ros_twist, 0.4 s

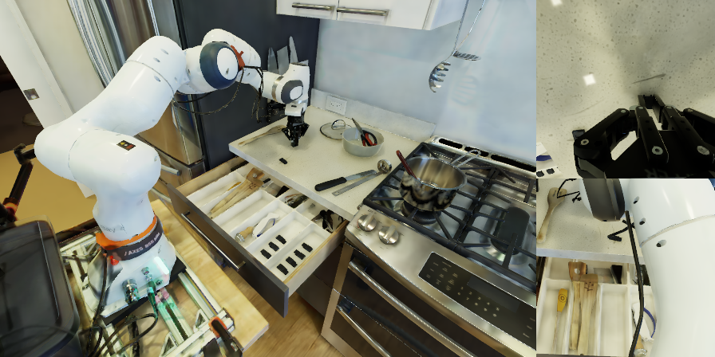R 756 112 23, 0 0 -100, 95 -31 0, 17. Camera -77 -525 638, 56 55 -62, 69 -72 -1

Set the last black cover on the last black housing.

twist: {linear: {x: -0.203, y: -0.075, z: -0.009}, angular: {x: 0.01, y: -0.01, z: 0.24}}
gripper: {position: 0.000}
